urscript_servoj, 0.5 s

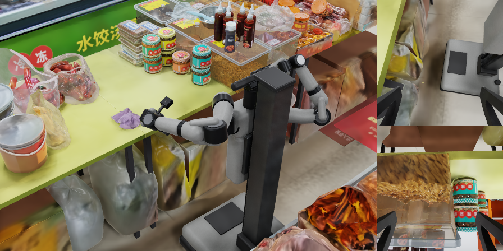R joints 51 66 130 -137 30 -78 -89, 269 -269 149, 76 0 -65, 0 100 0, 89. L joints -81 133 -77 -127 49 -15 -86, 231 293 130, 10 -70 -71, -99 -15 0, 89. Torso joints 389. Base. Camera -1227 1243 1515, 63 -46 -62, -59 -81 0
servoj([0.8824, 1.1446, 2.2615, -2.3883, 0.5314, -1.3621, -1.5535]) # right
rq_move(2) # right
servoj([-1.4096, 2.3227, -1.3515, -2.2177, 0.8515, -0.2593, -1.5096]) # left
rq_move(3) # left
set_torso([0.389])
set_base([0.000, 0.000, 0.0000])

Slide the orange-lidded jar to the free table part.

rq_move(4) # right
set_base([0.018, 0.006, -0.0499])
